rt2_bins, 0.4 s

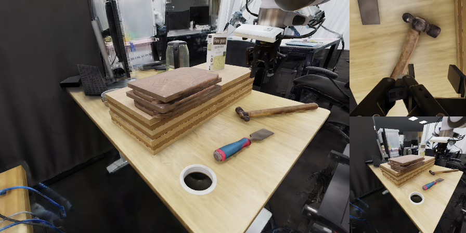R 459 -89 158, 7 -8 -99, 99 -12 8, 53. Camera 164 513 357, 70 -51 -50, -61 -79 -4

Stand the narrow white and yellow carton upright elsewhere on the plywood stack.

0 145 123 171 111 122 184 105
